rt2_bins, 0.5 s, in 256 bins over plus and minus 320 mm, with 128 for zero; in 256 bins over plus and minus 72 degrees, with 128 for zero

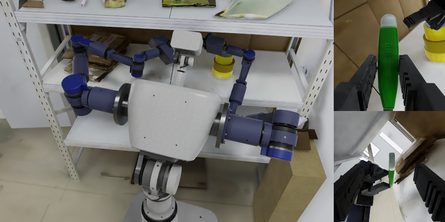R 702 39 239, 5 100 9, 65 4 -76, 43. L 657 120 222, 89 -40 -20, -45 -79 -43, 19. Base. Camera -603 -212 981, 69 22 -69, 30 -95 0

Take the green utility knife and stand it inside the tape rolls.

0 129 139 129 128 128 128 118 128 128 128 128 128 128 255 128 128 128
